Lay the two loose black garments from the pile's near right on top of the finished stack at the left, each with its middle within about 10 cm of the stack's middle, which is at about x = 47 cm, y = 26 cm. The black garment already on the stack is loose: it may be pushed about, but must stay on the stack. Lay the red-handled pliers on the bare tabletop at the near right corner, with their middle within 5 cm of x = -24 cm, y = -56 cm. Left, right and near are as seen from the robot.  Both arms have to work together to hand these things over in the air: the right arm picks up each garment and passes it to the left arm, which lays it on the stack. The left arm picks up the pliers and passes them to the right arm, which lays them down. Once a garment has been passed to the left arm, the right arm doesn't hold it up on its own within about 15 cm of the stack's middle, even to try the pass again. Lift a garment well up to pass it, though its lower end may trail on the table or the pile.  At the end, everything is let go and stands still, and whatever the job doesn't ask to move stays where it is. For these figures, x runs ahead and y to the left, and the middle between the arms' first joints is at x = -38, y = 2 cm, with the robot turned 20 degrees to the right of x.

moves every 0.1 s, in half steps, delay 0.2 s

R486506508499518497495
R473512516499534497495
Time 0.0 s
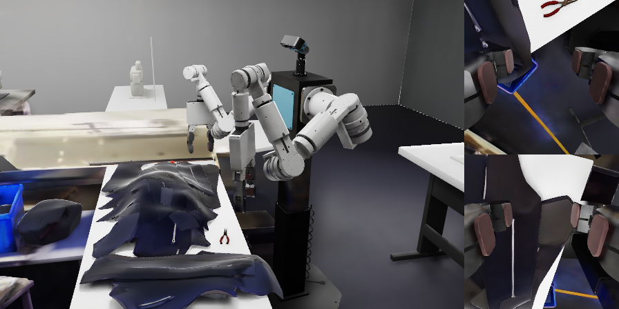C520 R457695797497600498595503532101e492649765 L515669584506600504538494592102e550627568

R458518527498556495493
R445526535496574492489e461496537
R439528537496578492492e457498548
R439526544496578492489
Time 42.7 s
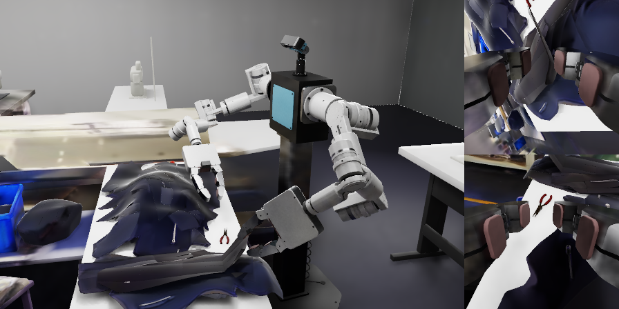C520 R482694643529554421406499465046e470655807 L512684542443570542550571450048e616647551

L397484554453526470500e347400482
L388494557453524472500e314424519
L380512571458524476500
L387532569460522477500
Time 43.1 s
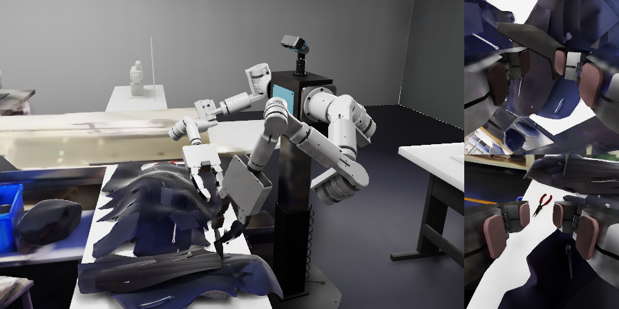C520 R482694643529554421406499465046e470655807 L491680551467592520552535422051e591626544

L390538574460522475500
L395544570463520474500
L411546561473516481500e377486627
L431550549481510489500e414504613
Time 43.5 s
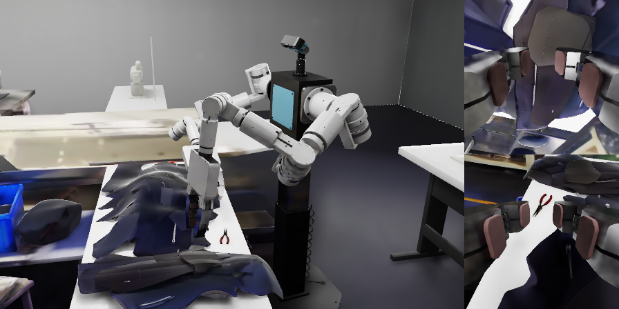C520 R482694643529554421406499465046e470655807 L467688564487599494542500409050e555617561

L450564543491504495500
L466570530497502497500
L478554520
L487538512e489524530
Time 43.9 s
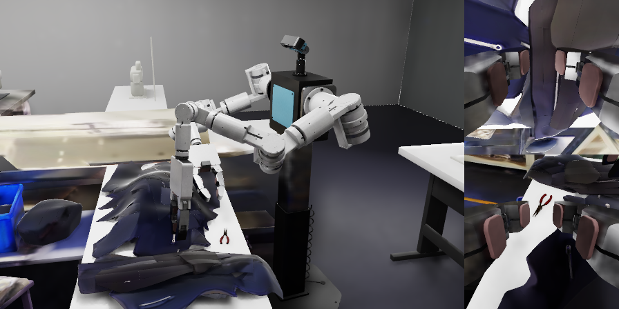C520 R482694643529554421406499465046e470655807 L453699574493598482536486408051e537616581

L495518507e495520519
L500506506
hold
hold
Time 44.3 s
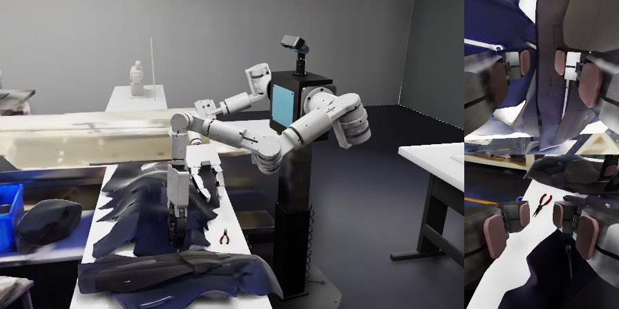C520 R482694643529554421406499465046e470655807 L450707576494598482535485408051e534620586

hold
L494512498
L489524496
L486532493500500500496
L484536492
L488530493
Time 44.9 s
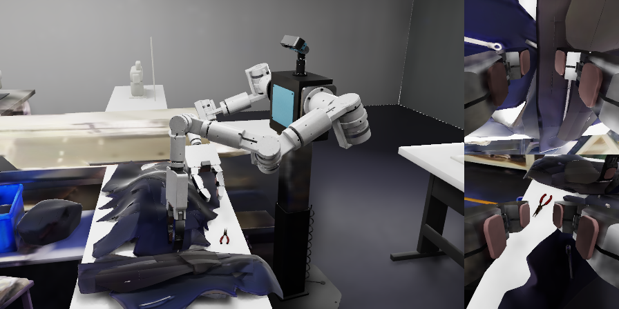C520 R482694643529554421406499465046e470655807 L448710575494598482535485408045e534620588

L491524497
L494516498500500500491e496510516
L502510501500500500490e498514512
L501508503500500500493
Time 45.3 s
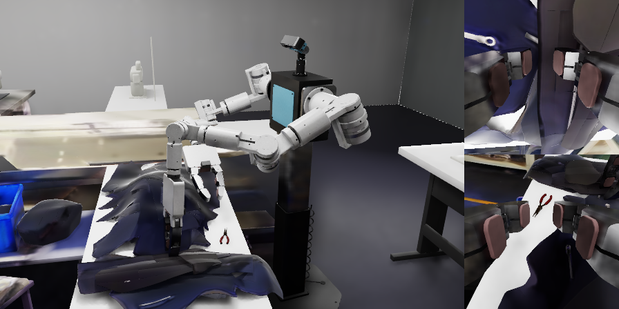C520 R482694643529554421406499465046e470655807 L446715574494598482535485408039e533620590

L499506502
L502506501501498498496
L502508501500498500493
L502508501
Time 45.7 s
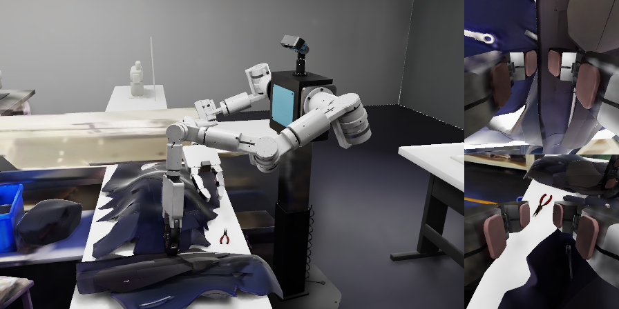C520 R482694643529554421406499465046e470655807 L445716574494598481535485408022e533622591

L500506500500500500495
L501504498501500498494
L502504501
Le501512503
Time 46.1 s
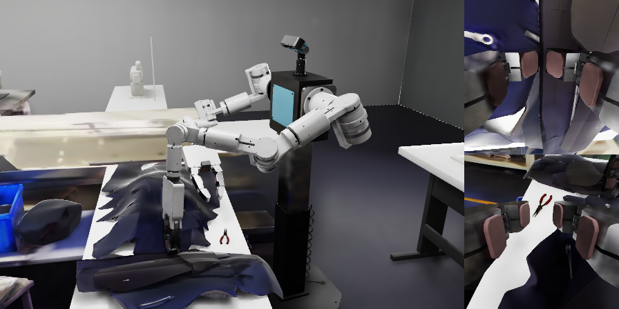C520 R482694643529554421406499465046e470655807 L446717574494598481535485408014e532622592

Le501512503
hold
hold
hold
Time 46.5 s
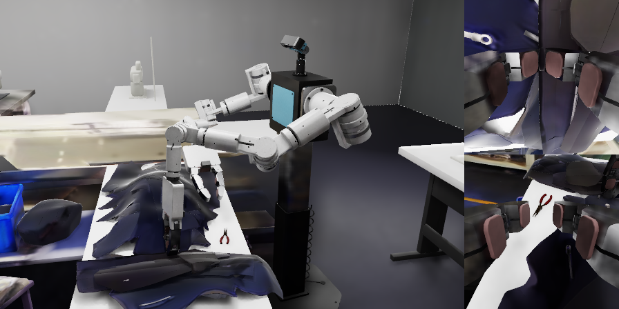C520 R482694643529554421406499465046e470655807 L446718573494598481535484408014e532622593

L501500498
L500498500
L500496500
L500494500
L500492500
L500492500
L500490500
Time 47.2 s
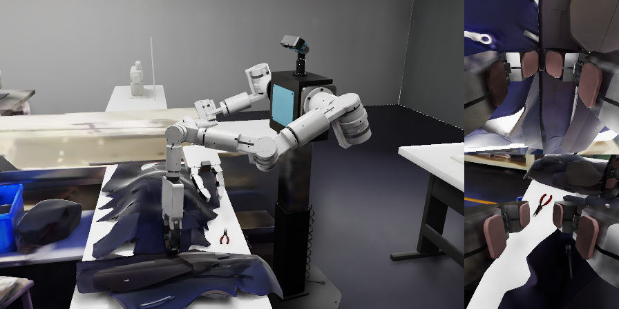C520 R482694643529554421406499465046e470655807 L446717573494598481535484408014e532622593

L500488500
L500492500
Le503508499
Le503510499
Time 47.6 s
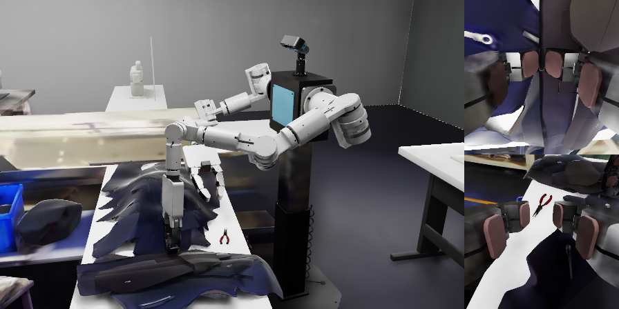C520 R482694643529554421406499465046e470655807 L446716573495598481535484408014e532621593

hold
hold
hold
L513498494
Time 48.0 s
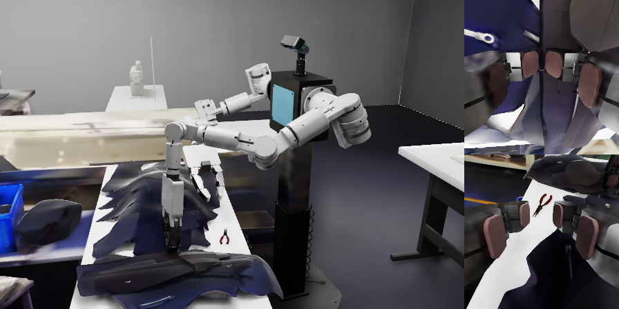C520 R482694643529554421406499465046e470655807 L446715573495598481536485408014e532622593

L524496486
L532496482
L537494480
L537498480
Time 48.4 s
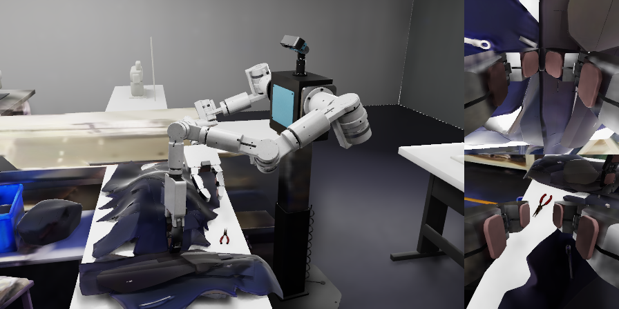C520 R482694643529554421406499465046e470655807 L449714572495598481535484408014e534624590

L537504480
L531506486
L526508486
L514506492
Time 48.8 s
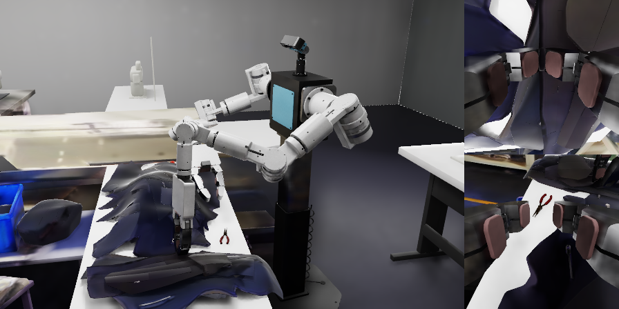C520 R482694643529554421406499465046e470655807 L457714568495598481535484408014e540630583

L503502497
hold
hold
hold
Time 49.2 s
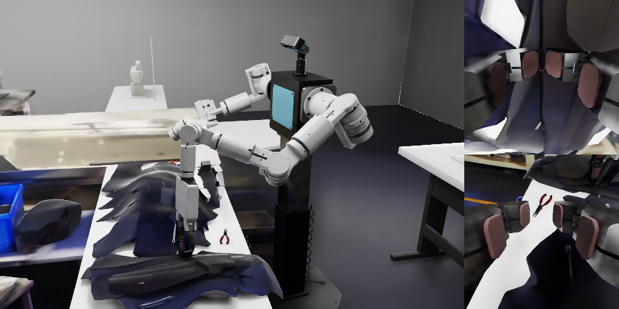C520 R482694643529554421406499465046e470655807 L460715566495598481535484408014e542633581

L500500500500500500511
L501498498500500500511
L500494500500500500511
L500492500500500500510
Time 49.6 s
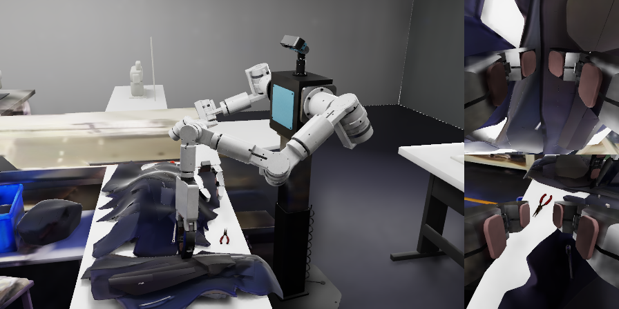C520 R482694643529554421406499465046e470655807 L460715566495598481535484408022e542632581

L502474505500500500505
L505456510500500500510
L514438520506492500507
L526426529514486497509
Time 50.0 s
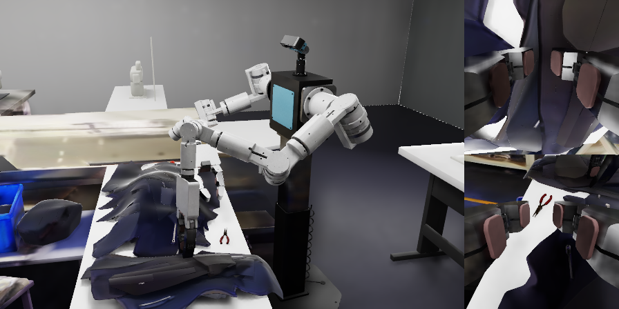C520 R482694643529554421406499465046e470655807 L461711567495598481535484408035e541631581

L544442536528472493506
L557460542540458491508
L561474542543456488505
L562478540543456488507
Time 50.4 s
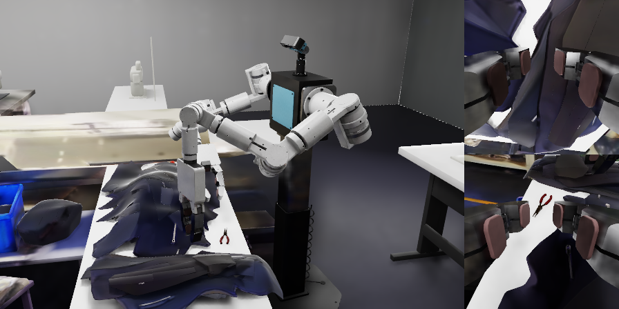C520 R482694643529554421406499465046e470655807 L468698575501600497550497413046e540624580

L555488535543456488505
L546496532545456489506
L539502527541458487506
L532508522536462490508
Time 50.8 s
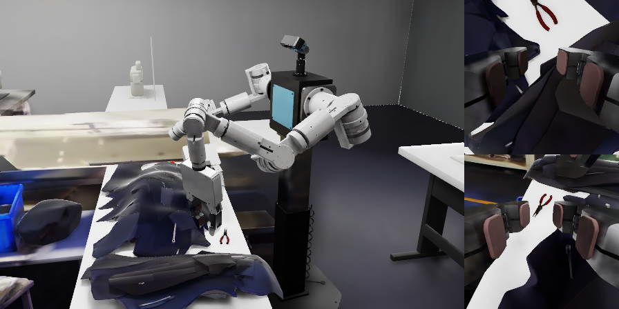C520 R482694643529554421406499465046e470655807 L481695583505595531577516438056e544624575

L529512519536464490507
L528516517536464490508
L524518517534464489507
L522524516534464489509
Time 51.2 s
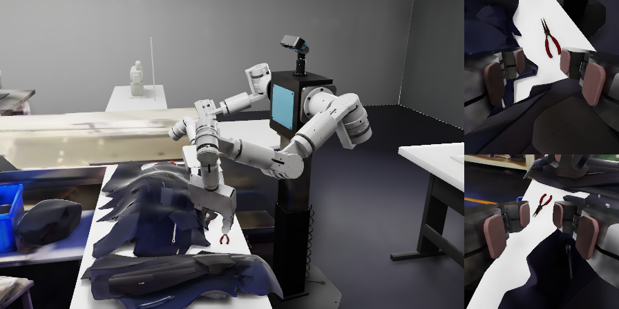C520 R482694643529554421406499465046e470655807 L488696588500582558592522468066e551630569

L520524514536464490506
L520526514536464490508
L520526514536462490507
L520528514534462489508
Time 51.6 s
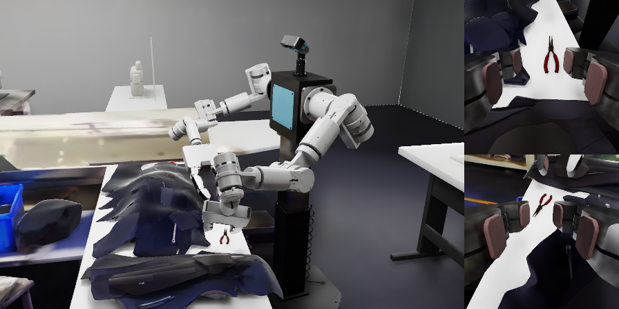C520 R482694643529554421406499465046e470655807 L493701592488564576598518500077e561641567

L520528514533466491506
L519526513531468492508
L514518509522476493500
L510512508514486497505
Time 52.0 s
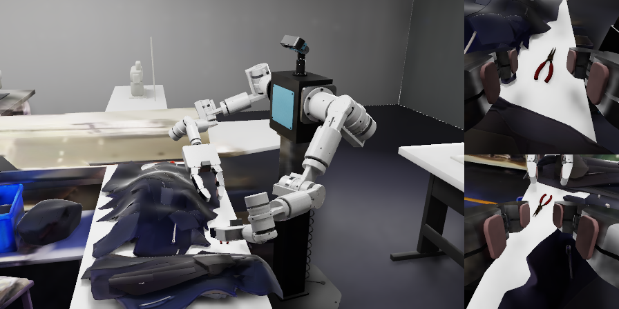C520 R482694643529554421406499465046e470655807 L496706595470545584595506531087e572656570

L505504504507494498500
hold
hold
hold
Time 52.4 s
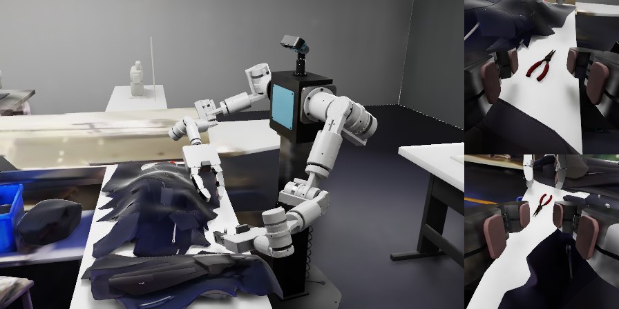C520 R482694643529554421406499465046e470655807 L498708596463538585592500540089e578663573

hold
hold
hold
hold
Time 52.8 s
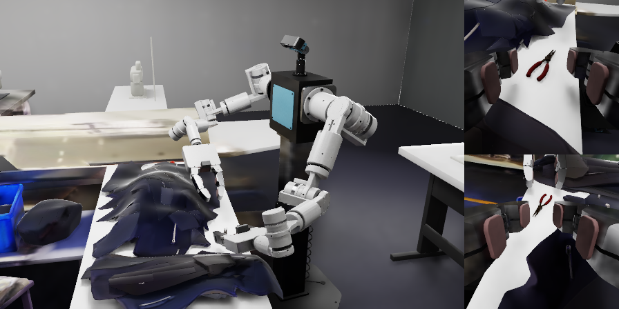C520 R482694643529554421406499465046e470655807 L498708596463538585592500540090e578663573

hold
hold
hold
hold
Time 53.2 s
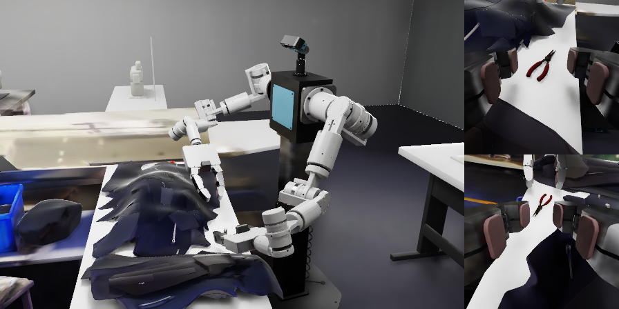C520 R482694643529554421406499465046e470655807 L498708596463538585592500540090e578663573

hold
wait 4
L495516507
L491532512502504501500
L494538517504506501491
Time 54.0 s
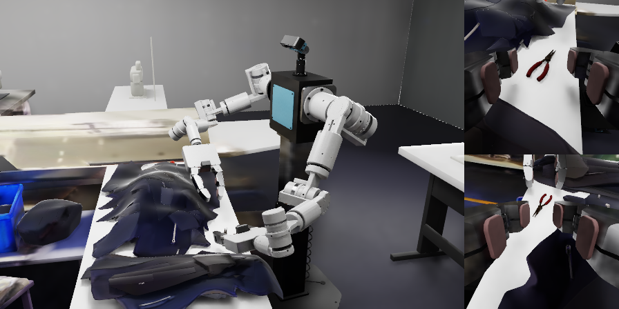C520 R482694643529554421406499465046e470655807 L498708596463538585592501540090e577663573

L499538521503506499491
L511520517500502500488
L525504513500500500490
L527504512500500500494
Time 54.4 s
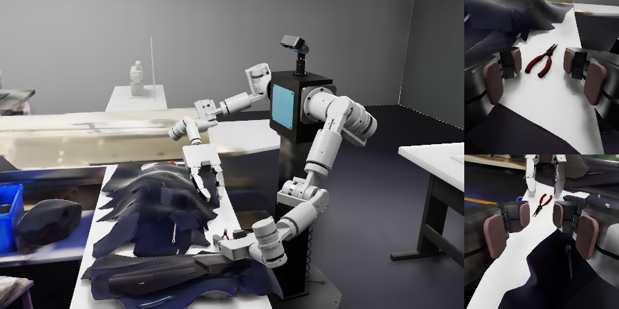C520 R482694643529554421406499465046e470655807 L497715600465536586593501537071e576662572

L523502508500500500495
L513502505
L504502501
hold
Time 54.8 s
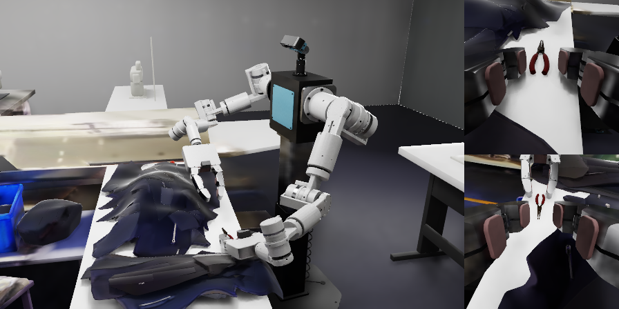C520 R482694643529554421406499465046e470655807 L501716602465537586593501537059e579666576

hold
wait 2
L493500502502506501500
L488500504502510501500
L491500501
